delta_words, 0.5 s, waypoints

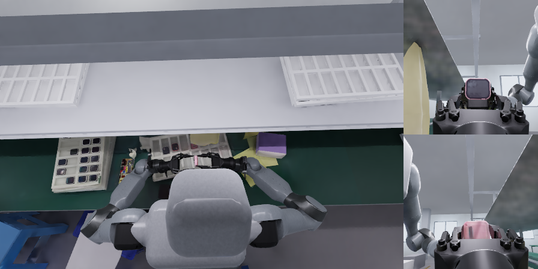R -38 1023 292, -92 -39 -3, -3 -1 100, 50. L -66 1048 292, 92 -38 2, 2 1 -100, 66. Camera 1343, -2 92 39, 100 2 0

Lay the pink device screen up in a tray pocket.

R close 12 L right 12 up 6 away 1 tipaway 0 open 1
